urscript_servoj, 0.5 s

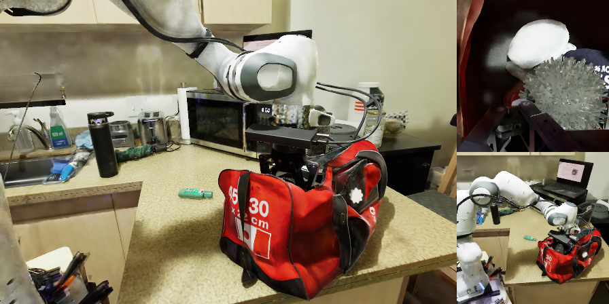R joints 11 15 -31 -115 6 125 -36, 537 -198 122, -9 -3 -100, -23 97 -1, 56. Camera 89 -506 427, 62 70 -34, 74 -67 -3
servoj([0.1842, 0.2669, -0.5471, -2.0134, 0.1089, 2.1778, -0.6287])
rq_move(92)

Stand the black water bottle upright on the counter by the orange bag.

servoj([0.1974, 0.2118, -0.5520, -2.0022, 0.0707, 2.1194, -0.6007])
rq_move(37)
